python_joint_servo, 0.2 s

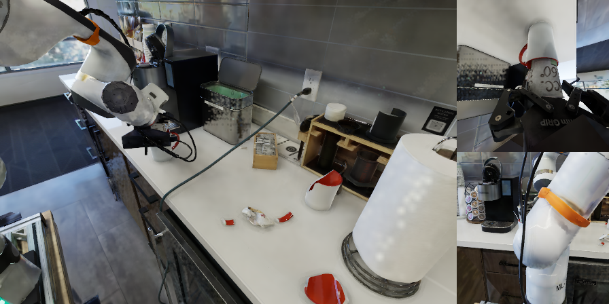R joints 86 -31 -69 -148 74 169 -121, 505 194 162, 42 70 -58, -86 52 0, 88. Camera 253 -557 534, 52 65 -56, 79 -62 1
arm.servo_j([1.495, -0.540, -1.206, -2.587, 1.285, 2.952, -2.114])
arm.gripper.move(0.088)

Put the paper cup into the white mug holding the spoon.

arm.servo_j([1.452, -0.550, -1.182, -2.605, 1.263, 2.945, -2.104])
arm.gripper.move(0.087)
